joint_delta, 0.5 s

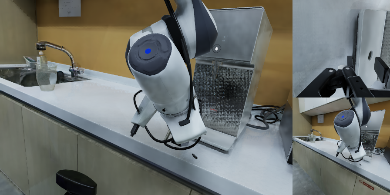R joints -59 24 23 -121 106 161 -47, 547 -367 43, 76 -5 -65, 65 -6 76, 36. Camera 58 -500 268, 82 51 -27, 55 -83 9

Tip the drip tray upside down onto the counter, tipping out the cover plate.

R512547489537547506438501
